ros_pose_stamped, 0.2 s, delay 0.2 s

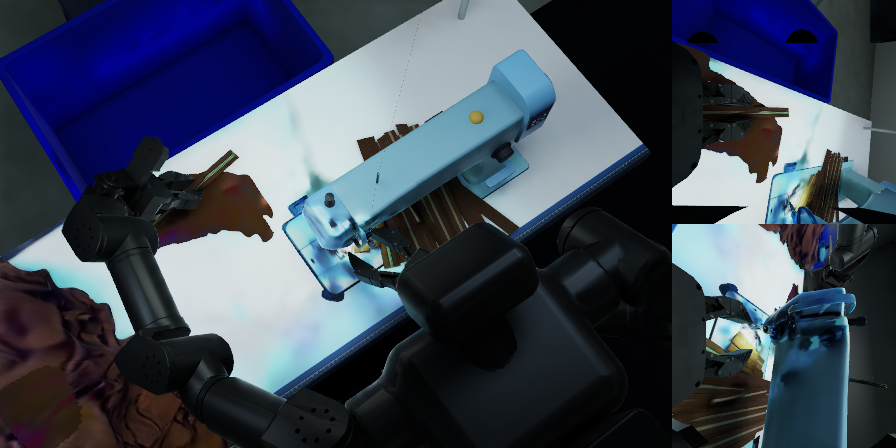R 310 -40 39, 86 24 -45, 27 -96 0, 54. L 598 166 28, 10 -57 -82, -98 -17 1, 25. Camera -49 268 1531, 27 -18 -95, -56 -83 0
right_pose: {position: {x: 0.3103, y: -0.0401, z: 0.0387}, orientation: {x: -0.844, y: -0.114, z: -0.519, w: 0.071}}
right_gripper: {position: 0.0538}
left_pose: {position: {x: 0.5981, y: 0.1662, z: 0.0280}, orientation: {x: 0.731, y: -0.612, z: 0.229, w: 0.195}}
left_gripper: {position: 0.0247}

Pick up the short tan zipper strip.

right_pose: {position: {x: 0.3410, y: -0.0571, z: 0.0295}, orientation: {x: -0.849, y: -0.074, z: -0.521, w: 0.046}}
right_gripper: {position: 0.0546}
left_pose: {position: {x: 0.5982, y: 0.1660, z: 0.0281}, orientation: {x: 0.731, y: -0.613, z: 0.229, w: 0.195}}
left_gripper: {position: 0.0121}
